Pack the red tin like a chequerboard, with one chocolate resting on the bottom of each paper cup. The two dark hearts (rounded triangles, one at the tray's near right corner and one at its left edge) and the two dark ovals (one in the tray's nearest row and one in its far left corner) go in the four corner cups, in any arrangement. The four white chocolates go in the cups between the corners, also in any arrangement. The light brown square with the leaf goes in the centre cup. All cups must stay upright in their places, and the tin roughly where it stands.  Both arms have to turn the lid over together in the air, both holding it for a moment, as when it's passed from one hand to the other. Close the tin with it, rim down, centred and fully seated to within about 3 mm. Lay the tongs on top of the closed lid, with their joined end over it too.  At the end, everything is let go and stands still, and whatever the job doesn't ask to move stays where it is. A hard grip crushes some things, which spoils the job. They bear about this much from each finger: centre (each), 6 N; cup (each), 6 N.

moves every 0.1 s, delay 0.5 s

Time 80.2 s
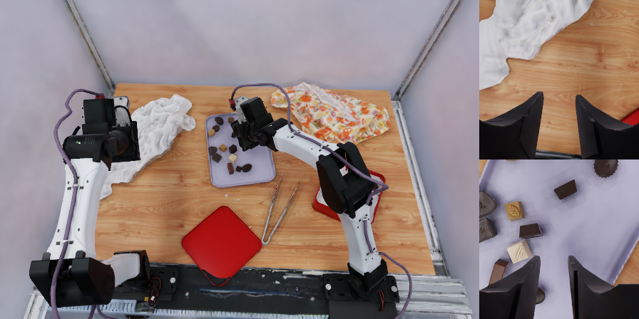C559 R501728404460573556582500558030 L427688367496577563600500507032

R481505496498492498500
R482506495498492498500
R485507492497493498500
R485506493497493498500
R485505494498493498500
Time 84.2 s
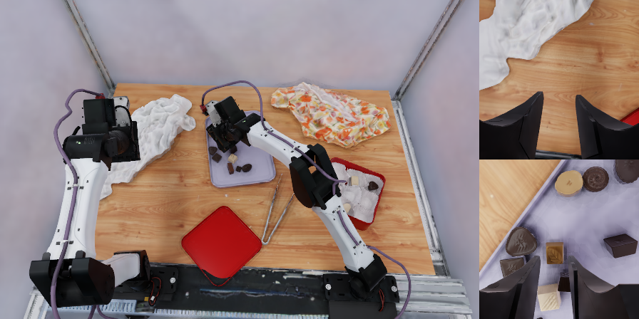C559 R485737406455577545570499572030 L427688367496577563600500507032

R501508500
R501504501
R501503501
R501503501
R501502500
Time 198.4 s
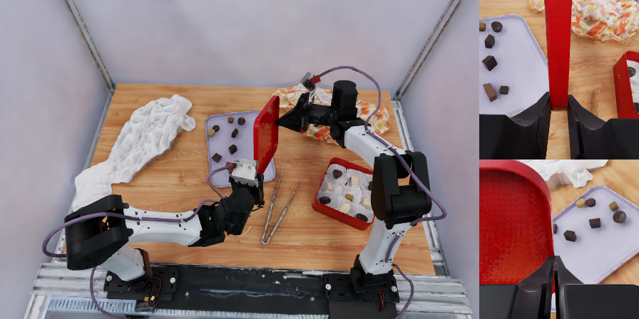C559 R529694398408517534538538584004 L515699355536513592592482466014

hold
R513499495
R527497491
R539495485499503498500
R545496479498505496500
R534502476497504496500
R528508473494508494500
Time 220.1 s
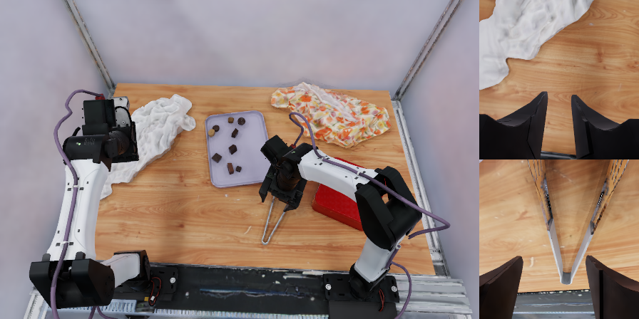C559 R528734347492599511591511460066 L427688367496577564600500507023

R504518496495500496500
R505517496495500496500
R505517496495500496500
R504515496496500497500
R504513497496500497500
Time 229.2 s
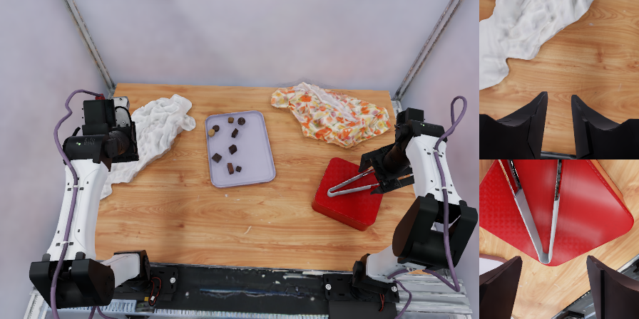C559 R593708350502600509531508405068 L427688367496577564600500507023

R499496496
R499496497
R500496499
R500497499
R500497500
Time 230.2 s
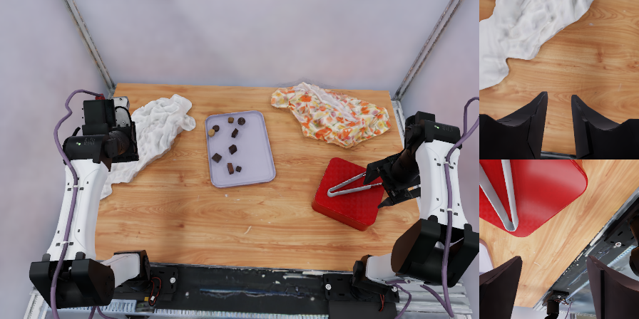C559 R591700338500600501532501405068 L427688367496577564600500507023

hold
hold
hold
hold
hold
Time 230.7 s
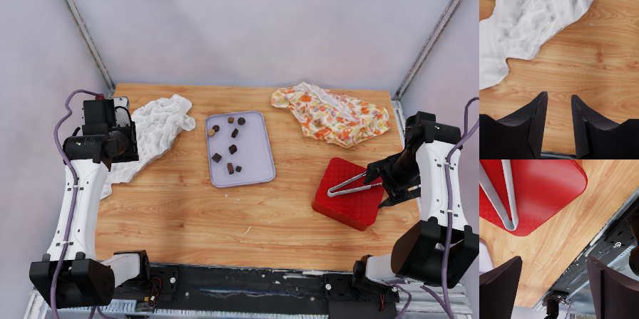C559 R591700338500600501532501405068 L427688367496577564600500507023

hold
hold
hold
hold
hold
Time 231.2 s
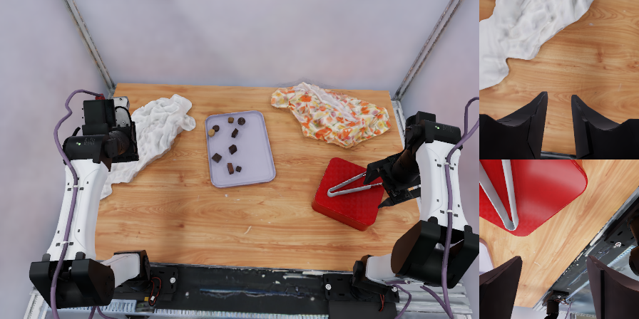C559 R591700338500600501532501405068 L427688367496577564600500507023

hold
hold
hold
hold
hold
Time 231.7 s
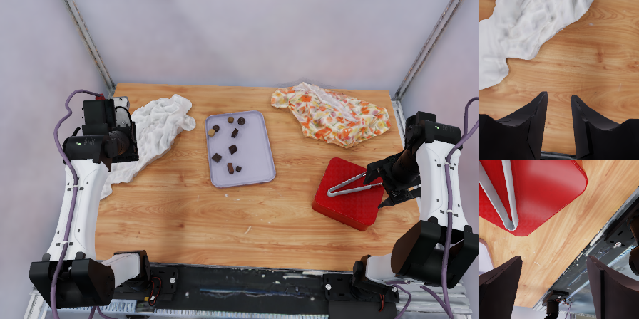C559 R591700338500600501532501405068 L427688367496577564600500507023

done
